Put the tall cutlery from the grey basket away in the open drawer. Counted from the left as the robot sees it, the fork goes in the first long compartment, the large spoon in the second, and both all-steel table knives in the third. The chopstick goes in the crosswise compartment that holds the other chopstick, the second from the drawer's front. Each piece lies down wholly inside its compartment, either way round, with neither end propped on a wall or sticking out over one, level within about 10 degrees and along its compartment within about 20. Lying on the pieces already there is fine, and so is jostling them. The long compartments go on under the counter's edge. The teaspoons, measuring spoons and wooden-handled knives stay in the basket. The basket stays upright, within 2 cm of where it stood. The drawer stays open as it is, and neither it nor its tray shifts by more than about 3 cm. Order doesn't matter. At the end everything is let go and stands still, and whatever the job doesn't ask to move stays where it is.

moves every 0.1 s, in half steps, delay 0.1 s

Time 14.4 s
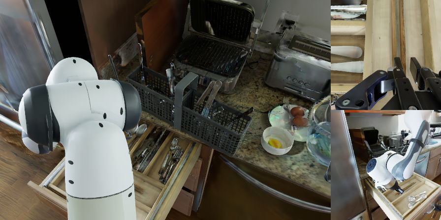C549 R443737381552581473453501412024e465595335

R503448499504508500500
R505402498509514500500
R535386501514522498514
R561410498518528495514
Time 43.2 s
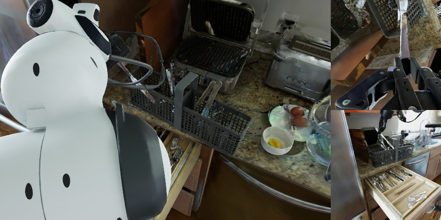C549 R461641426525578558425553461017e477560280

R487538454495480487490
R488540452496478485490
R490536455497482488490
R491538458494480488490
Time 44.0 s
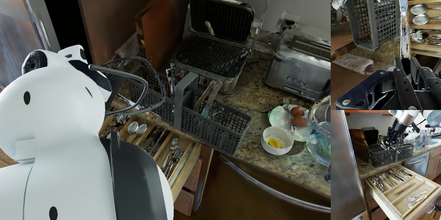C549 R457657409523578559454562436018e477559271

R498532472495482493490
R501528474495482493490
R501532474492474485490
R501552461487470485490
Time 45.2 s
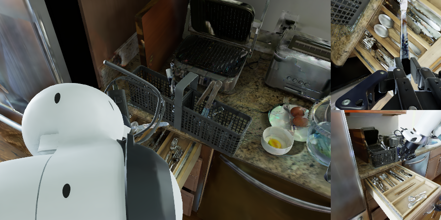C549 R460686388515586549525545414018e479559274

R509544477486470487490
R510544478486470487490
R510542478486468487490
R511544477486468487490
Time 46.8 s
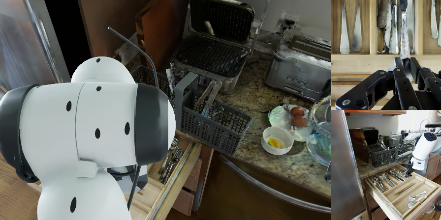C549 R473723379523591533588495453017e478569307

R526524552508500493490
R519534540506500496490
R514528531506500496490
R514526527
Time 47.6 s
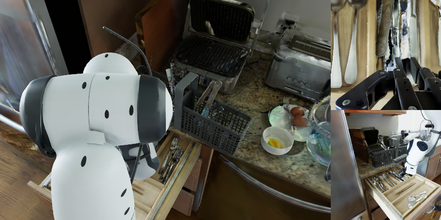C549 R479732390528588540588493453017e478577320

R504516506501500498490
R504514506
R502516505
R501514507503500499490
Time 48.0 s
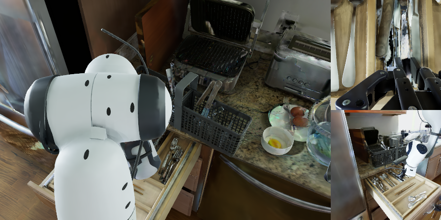C549 R479735391529587540588493453017e477579322

R502508505
R499504502
hold
hold
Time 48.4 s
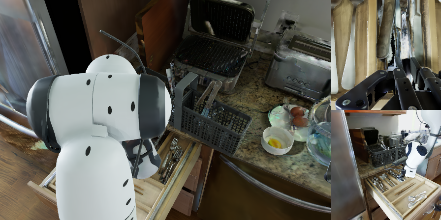C549 R479736392529586541588493453017e477580323

hold
R502500501500500500515
R502500501500500500515
R500498500500500500515
R500496500499500502506
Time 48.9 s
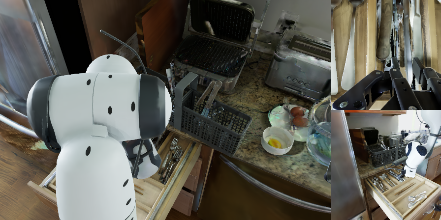C549 R480736392529586541588493453032e478578322

R500448500500508504500
R501400503500514509500
R510378507504524511500
R515400510506532512500
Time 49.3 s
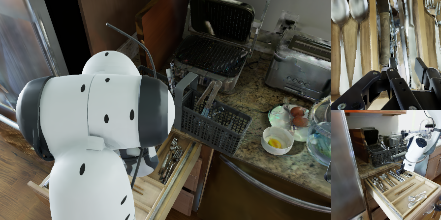C549 R480719394528587540582500443032e479572312

R516426517506534510500
R516428523508534511500
R516426521508534511500
R517426519508534511500
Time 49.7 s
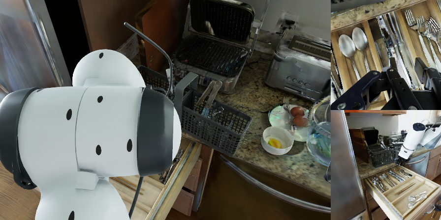C549 R484703399531587538564511424032e480565299

R516428521508534511500
R516428521510534511500
R517428524510534511500
R516428523508534511500
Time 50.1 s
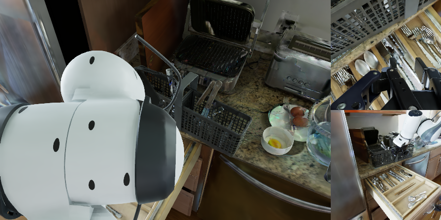C549 R488687405534587537541522411032e480562290

R515430525507534512500
R517432526508534515500
R519438525507534517500
R521444526505532518500
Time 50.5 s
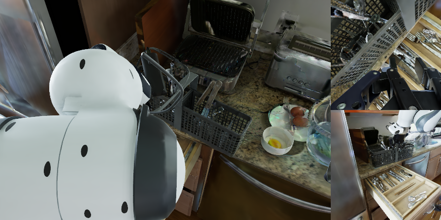C549 R492672410533588534513531406032e480561286

R519452529504532520500
R520456532503530521500
R522464533502530523500
R522468533501528525500
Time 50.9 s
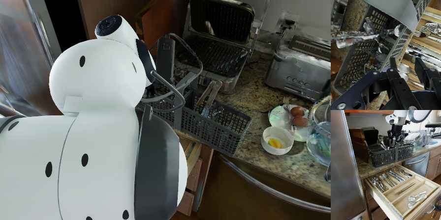C549 R497662417527592529485534407032e481561287

R522472533500526527500
R522476533500526529500
R523480535499524530500
R523484535499522530500
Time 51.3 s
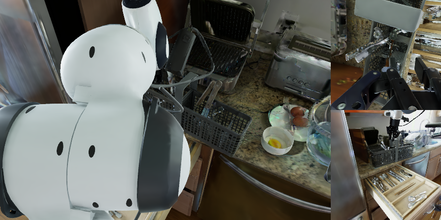C549 R502657424513596526460529413032e482563292

R525488536499522530500
R523490535499522530500
R522490537500522531500
R523490535500522533500
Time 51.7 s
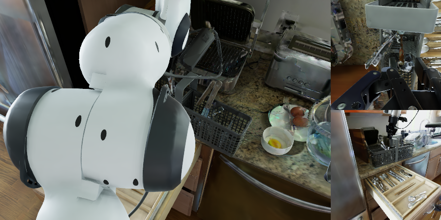C549 R508654431495597525439517422032e485566301

R524490534500520533500
R525490536500520531500
R520492536500520529500
R517494530499518526500
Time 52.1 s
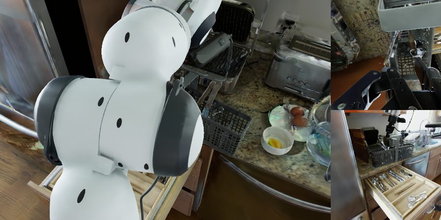C549 R513653438477594527425501434032e488570308

R511496523499514520500
R504504515500510513500
R495512511500510509500
R494514513501508507500
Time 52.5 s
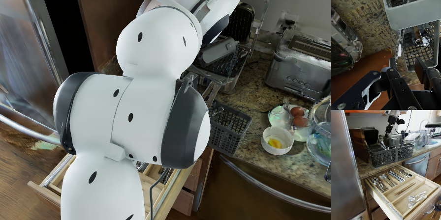C549 R514654441469591529420491441032e491573312

R498512513501508507500
R497510510501508507500
R499508511499508506500
R497508510499508506500
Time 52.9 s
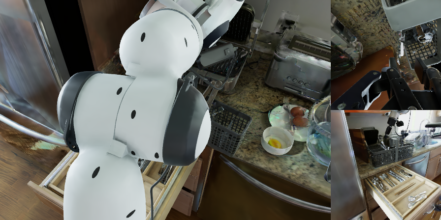C549 R514656443467589531417488446032e491574314

R499506506
hold
hold
hold
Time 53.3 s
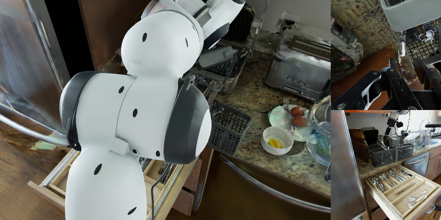C549 R514657444466589531416486447032e492575315

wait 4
R492518507
R485534513
R485542517
R491528514
R494516508
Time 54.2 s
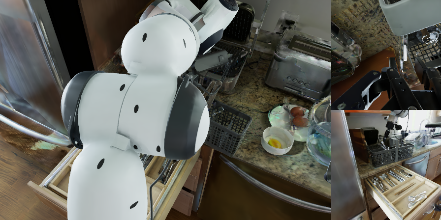C549 R511664447466589531416486447032e491576317

R495514506
R494518508
R495516506
R496508505
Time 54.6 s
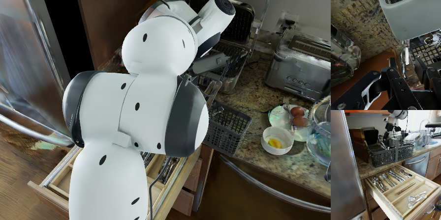C549 R510667448466589531416486447032e491577319

R497508505
R497512507
R497512507
R497506505500500500468
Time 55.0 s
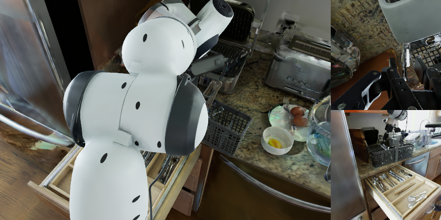C549 R509669448466589531416486447032e491578319

R499500502500500500468
R499500502500500500472
R500502500500500500482
R500502500500500500491
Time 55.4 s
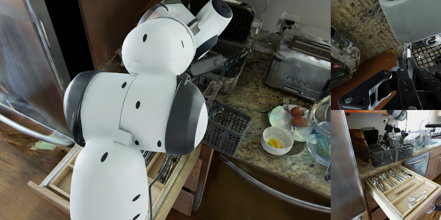C549 R509669448465588531416486447007e491578320

R504502502500500500493
R504500502500500500493
R504500502500500500493
hold
R494470513
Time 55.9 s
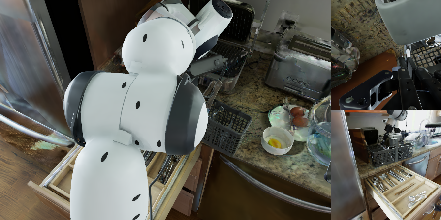C549 R509669448465589531416486447007e491578320

R485440522
R479422525
R480428519
R483430512
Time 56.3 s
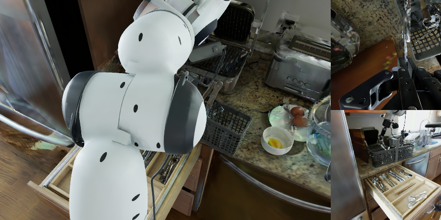C549 R506655454466588532416487447007e491578320

R486422511
R488414503
R488410497
R491408491
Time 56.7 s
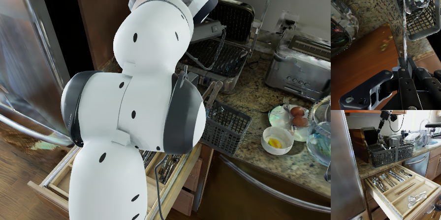C549 R504637455466588532416487447007e490577319

R493408488
R495448491
R498488495
R498510499
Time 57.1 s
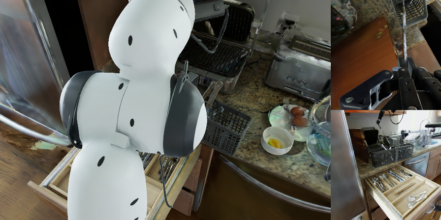C549 R503626454465588531416486447007e491577318

hold
R495494497
R495498496
hold
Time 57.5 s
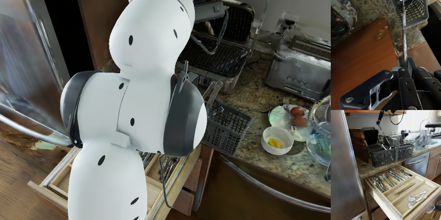C549 R503626454465588531416486447007e491577318

hold
hold
hold
hold
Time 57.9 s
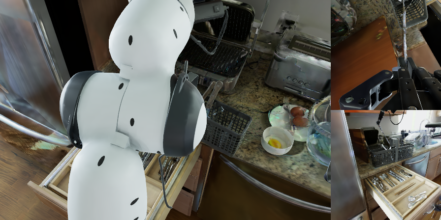C549 R503626454465589531416486447007e490575316

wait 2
R481492480500494496494
R461484457501488494494
R449476444501486494494
R471486464500492496494
R476500466498490495494
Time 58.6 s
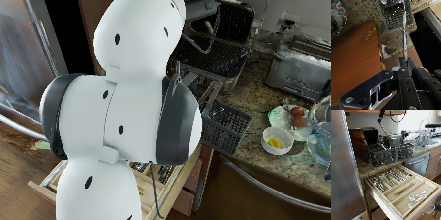C549 R495622445467590528420489440007e487570309

R467504458499484493494
R454496443498482490494
R474494461499490493494
R481516466499486493494
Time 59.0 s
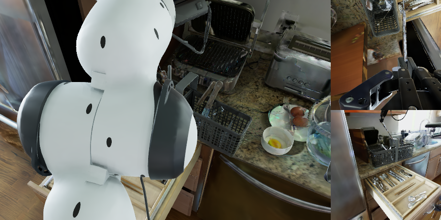C549 R487621435469592524427493432007e485566302

R479532457495478491494
R471528449496478489494
R476526449497478488494
R484538450495476487494
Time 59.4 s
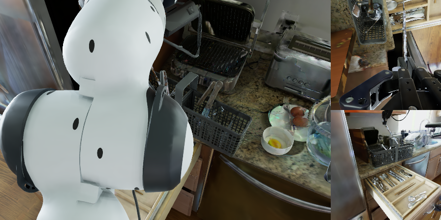C549 R482627426473595516439496421007e483564296

R484540459496480489494
R485538462496480489494
R487542454494476488494
R487540458496480489494
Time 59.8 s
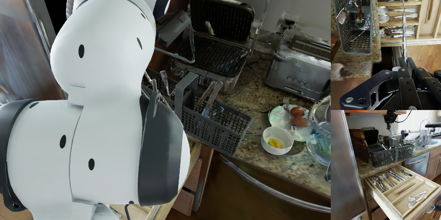C549 R479636416480598507453497412007e481562291

R485538462496480489494
R487542454494476488494
R484540459494480488494
R488540461496480489494
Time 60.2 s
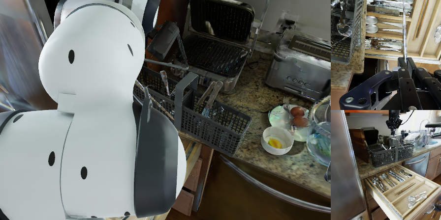C549 R475645407487599501467497406007e480561287

R488542456497476488494
R488540461498480490494
R488540465498478490494
R490546462496472489494
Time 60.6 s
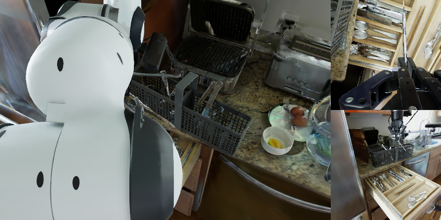C549 R473653398496600497484496401007e479560283

R491540472498480490494
R491540472498478490494
R496544467497472488494
R492538474500480491494
